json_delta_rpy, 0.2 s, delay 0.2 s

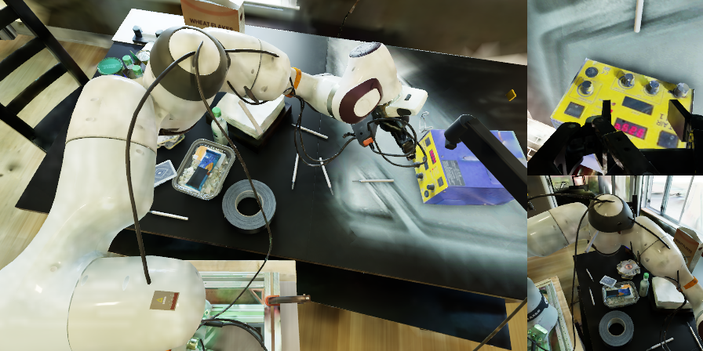R 412 -627 130, -29 -58 -76, 93 1 -36, 57. Camera -10 -188 809, 44 -3 -90, 0 -100 4

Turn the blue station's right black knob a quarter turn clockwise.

{"arm": {"position": {"x": -8.6, "y": -17.2, "z": -22.0}, "rotation": {"roll": -0.1, "pitch": 5.1, "yaw": -0.1}, "grip": 0.38}}
